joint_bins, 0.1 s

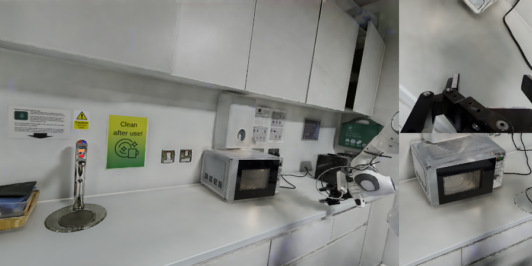R joints -30 -2 -12 -147 102 137 3, 469 -264 71, 85 14 -51, 45 -72 53, 81. Camera -116 964 474, 86 -51 -9, -50 -86 11

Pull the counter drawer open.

121 133 121 126 128 121 99 254
